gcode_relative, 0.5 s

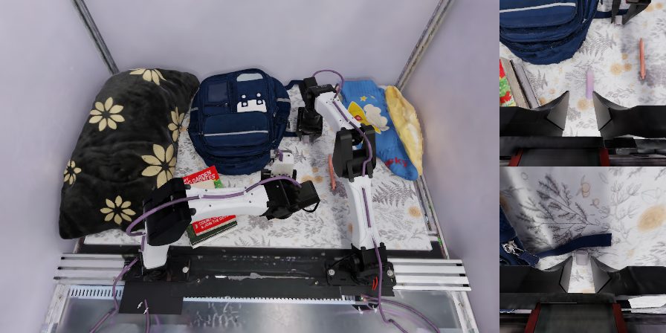R 494 -184 15, 23 -4 -97, -13 -99 1, 40. L 233 -55 112, 80 2 -59, 1 -100 -2, 50. Camera -186 4 946, 51 2 -86, 2 -100 -2

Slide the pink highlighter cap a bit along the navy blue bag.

T1 G91 G1 X-8.5 Y-1.2 Z57.9 A0.1 B-0.3 C0.0 S41.7
